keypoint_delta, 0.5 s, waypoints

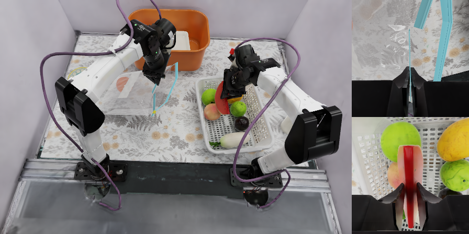R 213 721 472, -24 90 36, 97 23 6, 18. L -54 638 479, 14 95 29, 94 -3 -34, 1. Camera 853, 2 89 46, 100 -2 0

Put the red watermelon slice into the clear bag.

R449446481452458520410465511 L500500500495500501504500498
